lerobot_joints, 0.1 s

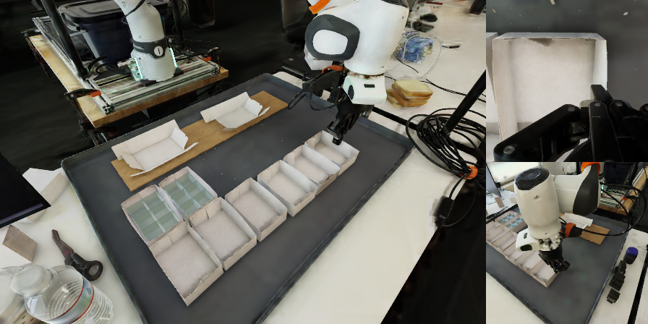R joints 8 52 7 -77 -8 131 19, 716 183 30, -1 2 -100, 1 100 2, 2. Camera 919 -362 469, -52 47 -72, 66 75 1
{"j1.pos": 8.4, "j2.pos": 52.2, "j3.pos": 7.3, "j4.pos": -77.4, "j5.pos": -7.6, "j6.pos": 131.1, "j7.pos": 18.7, "grip.pos": 2}

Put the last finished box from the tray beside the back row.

{"j1.pos": 8.9, "j2.pos": 52.3, "j3.pos": 6.9, "j4.pos": -77.3, "j5.pos": -7.7, "j6.pos": 130.9, "j7.pos": 18.9, "grip.pos": 0}
